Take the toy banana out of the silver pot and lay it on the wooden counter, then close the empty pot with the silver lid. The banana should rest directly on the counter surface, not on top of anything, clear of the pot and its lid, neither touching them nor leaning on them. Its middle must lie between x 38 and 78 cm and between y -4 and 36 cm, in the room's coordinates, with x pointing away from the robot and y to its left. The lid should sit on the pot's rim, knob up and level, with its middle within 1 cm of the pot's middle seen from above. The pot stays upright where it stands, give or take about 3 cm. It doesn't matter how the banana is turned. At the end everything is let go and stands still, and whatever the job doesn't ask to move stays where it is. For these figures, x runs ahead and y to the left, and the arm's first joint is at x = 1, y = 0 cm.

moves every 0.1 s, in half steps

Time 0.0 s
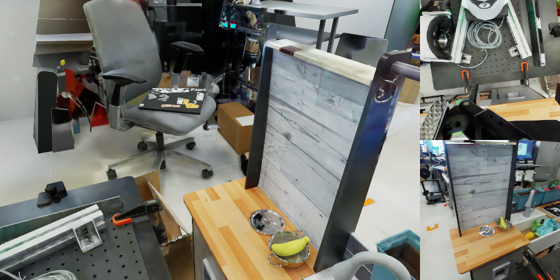C529 R461505355473596489472503596085e374447313

R510516506500500498460
R520532509502502496460
R543566518502502492461
R561592525504504490471
R576618533503504486480
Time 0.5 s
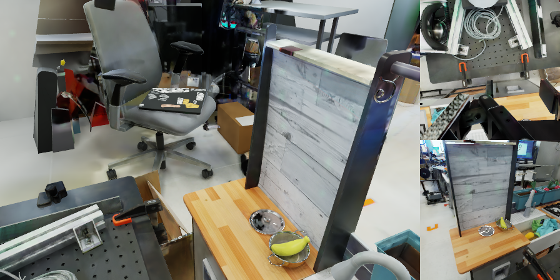C529 R467514358477597491472502596050e376446314

R584634536503506486490
R588640538501506484500
R590642538501506484500
R592640538501506484500
R594640536501508484500
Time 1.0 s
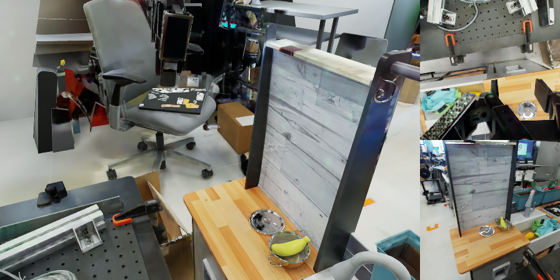C529 R483540366487599495475501597044e388443319

R596638534501508484500
R598640534501506484500
R598640534501506484500
R598642534501506484500
R598642536501506484500
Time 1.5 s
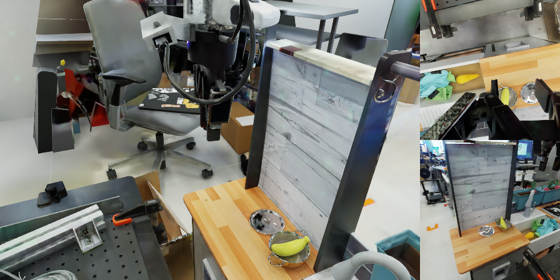C529 R498563371496600498478501598044e405442326

R600644538501506484500
R600644542501506484500
R604642545503506484500
R606644545505506484500
R608646545505506484500
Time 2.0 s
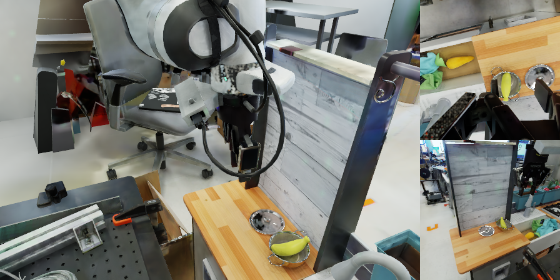C529 R515591379508600500481502598044e433450337

R608650541505508484500
R608654541503508484500
R604656543503506482500
R602658546503506482500
R592648540503504484500
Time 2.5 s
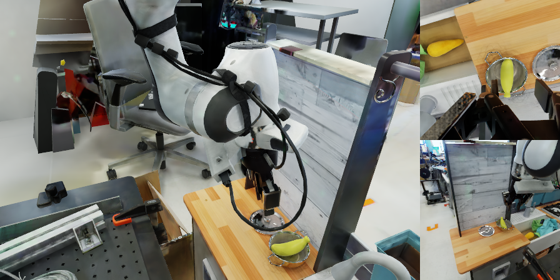C529 R529615384517599502485500599044e454466347

R584636536503504484500
R569606527501502488500
R557578522500500492500
R543544516500500494500
R535518512
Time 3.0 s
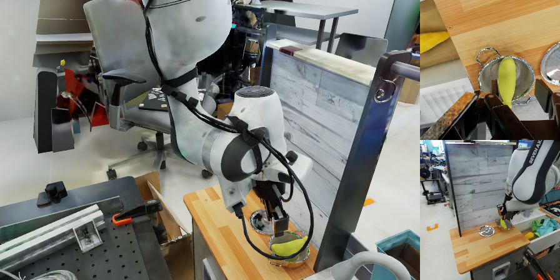C529 R538635388521598503486500599044e465483355

R526504509
R520498505
R514498503
R512500503
R510502502
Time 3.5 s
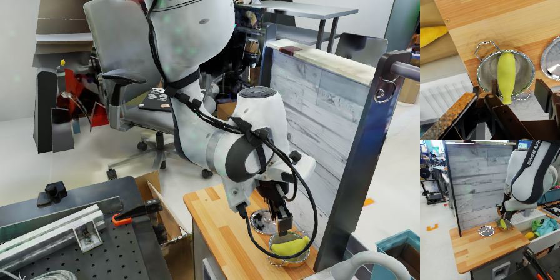C529 R540635388523597503486500599044e465485356

R506502502
R504502502
hold
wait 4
R512526499500498498500
R524554499500498496500
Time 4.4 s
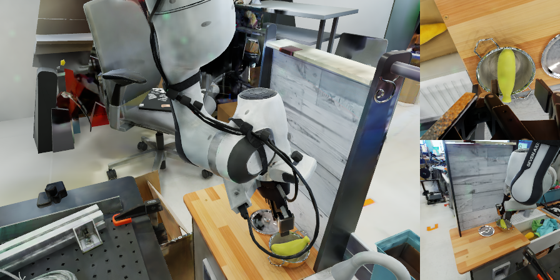C529 R542636389524597503486500599044e466487357

R536580498502496494500
R530570501
R530574503
R530572507
R530566507
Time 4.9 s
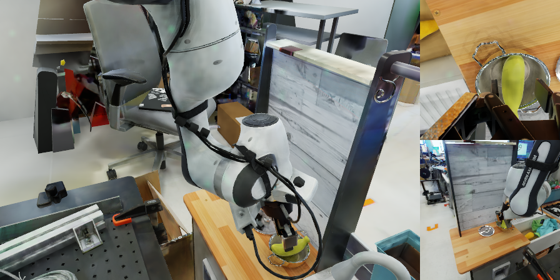C529 R545649388526597504485500599044e470498359

R530564507
R526550503
R522536503
R516520501
R512510501
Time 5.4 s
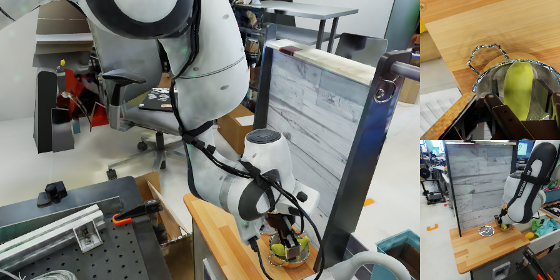C529 R548657389526596503485501599044e472506359

R508504502
R506502502
R504500500502500500460
R504500500502500500460
R502500500502500500460
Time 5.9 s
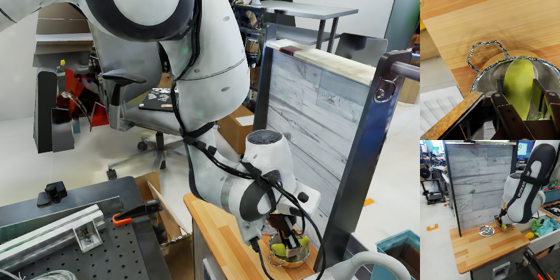C529 R549657389527596504485501599029e472507359

R502502500502498500468
R500502500502498500475
R500502502500498500476
R498502502500500500476
R498502502500500500476
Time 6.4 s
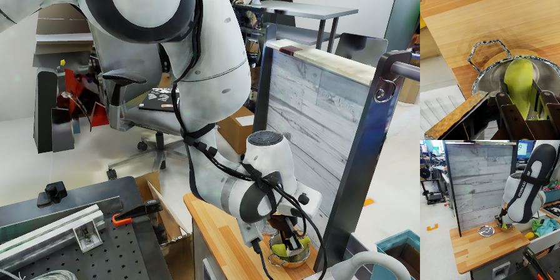C529 R549657389527596504484500599024e473507359

hold
hold
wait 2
R496486500
R492470500
R486428499
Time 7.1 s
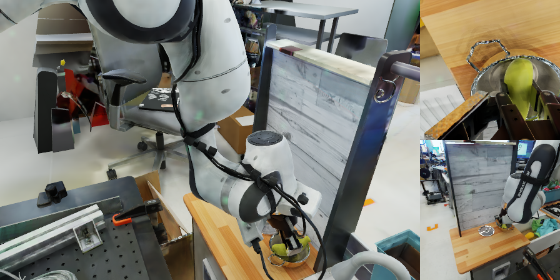C529 R549657390527596505484500599024e472506359

R480386495
R480392491
R475414487
R471448483496502504490
R471472481494502506490
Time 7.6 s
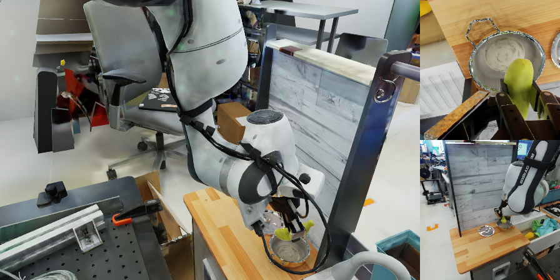C529 R550645391529595506484498599024e470497358

R475482483494502506490
R479482483494502506490
R485480487
R492482490
R496488494
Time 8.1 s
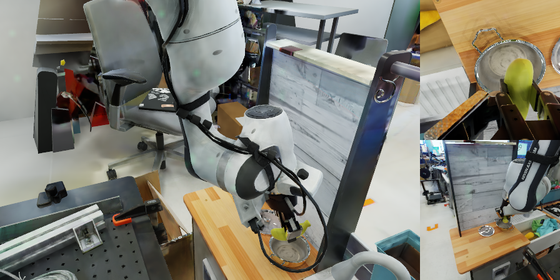C529 R547643389527596504484500599024e469494358

R498496496
R500502498
R502506500
R504504502
R506504502
R506504502
R506504502
R506504502
R506504504
R506504504
R487504519
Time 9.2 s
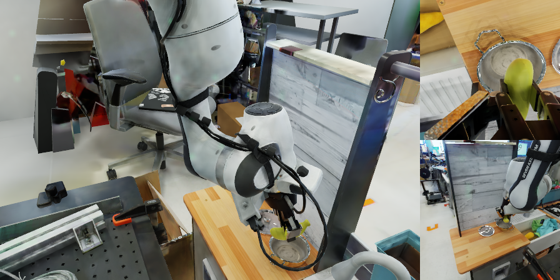C529 R546642388526596504484501599024e469493358

R467504533
R431502565
R398500589
R376496602
R367490606
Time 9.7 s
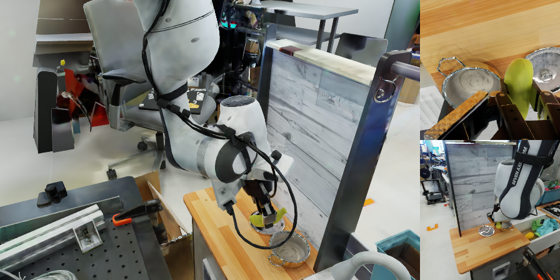C529 R533644403526597503483501599024e461493369

R364486600
R368484594
R389520575
R408558558
R447574526
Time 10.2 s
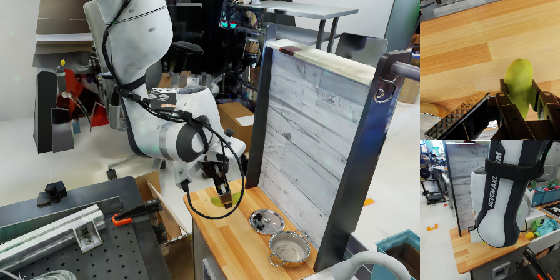C529 R510647421525597503483502599024e446493384

R480580505
R506564496504502496490
R516544497506502496490
R514524503506502496490
R510512508506502498490
